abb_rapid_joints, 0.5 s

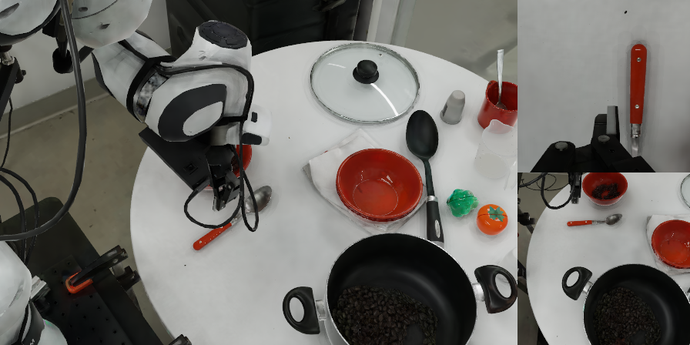R joints 16 14 -6 -149 5 153 3, 389 71 141, -16 -1 -99, -5 100 0, 57. Camera 68 -480 1072, 36 46 -81, 79 -62 0
MoveAbsJ [16.3,13.9,-5.9,-148.5,4.8,153.4,3.5], vmax, fine, tool0;
g_MoveTo 56.9;

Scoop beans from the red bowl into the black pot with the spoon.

g_MoveTo 57.4;
